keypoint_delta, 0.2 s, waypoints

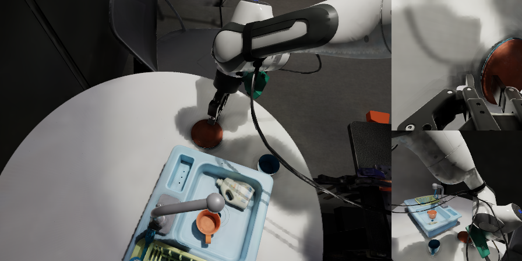R 58 701 392, -24 88 -41, -42 -47 -78, 24. Camera 721, 0 89 45, 100 0 0

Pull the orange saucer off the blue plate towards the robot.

R501502500493489480513511517
